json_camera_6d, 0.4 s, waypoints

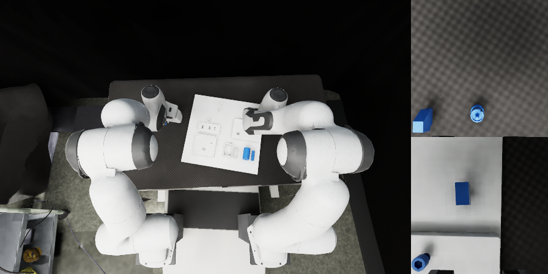R 276 -77 1190, -2 31 95, 99 15 -3, 32. L -214 -86 1202, 1 33 94, 98 16 -7, 32. Camera 1173, 0 -32 -95
{"right": {"position": [0.276, -0.077, 1.190], "rotation": [0.156, -0.939, 0.308, 0.988, 0.155, -0.026], "gripper": 0.032}, "left": {"position": [-0.214, -0.086, 1.202], "rotation": [0.175, -0.930, 0.322, 0.984, 0.162, -0.068], "gripper": 0.032}}

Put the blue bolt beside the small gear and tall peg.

{"right": {"position": [0.217, -0.076, 1.166], "rotation": [0.172, -0.934, 0.313, 0.985, 0.164, -0.052], "gripper": 0.033}, "left": {"position": [-0.214, -0.086, 1.202], "rotation": [0.174, -0.931, 0.321, 0.985, 0.164, -0.059], "gripper": 0.032}}
